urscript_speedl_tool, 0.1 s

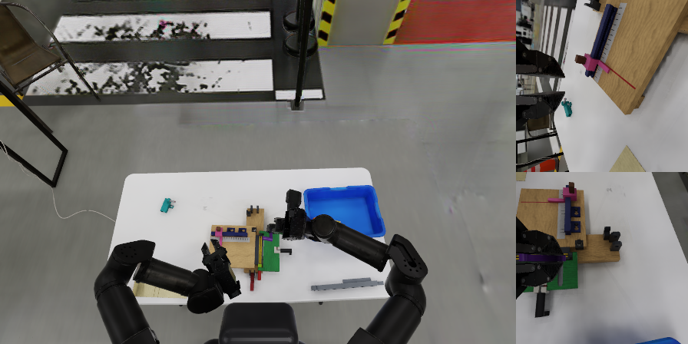R 28 1199 410, -32 92 23, 93 34 -9, 9. L -215 1191 350, -35 67 66, -87 3 -50, 21. Camera 1339, -2 87 49, 100 2 0

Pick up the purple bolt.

speedl(in_tool([-0.145, -0.062, -0.058, 0.12, -0.37, 1.06]), a=5) # right
rq_move(255) # right
speedl(in_tool([0.004, -0.001, 0.000, 0.00, 0.00, 0.00]), a=5) # left
rq_move(202) # left
